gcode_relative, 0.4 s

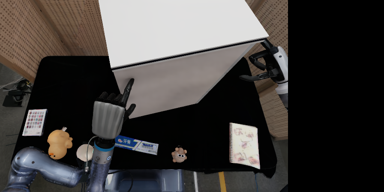R 495 -341 485, -3 100 9, 91 -1 42, 95, tips -12 80 134, -17 160 142, -21 85 84, -35 80 71, -51 87 61. L 398 2 453, 78 -51 -37, 42 -1 91, 90, tips -18 83 133, -12 158 137, 6 84 83, 22 84 71, 39 90 64. Camera 218 -34 886, 38 -1 -93, 0 -100 1

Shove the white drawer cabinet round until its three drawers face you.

T1 G91 G1 X-3.9 Y6.9 Z3.8 A0.3 B-0.9 C1.1 S95.1
T2 G91 G1 X3.6 Y7.8 Z2.9 A-0.1 B-0.3 C0.9 S95.0
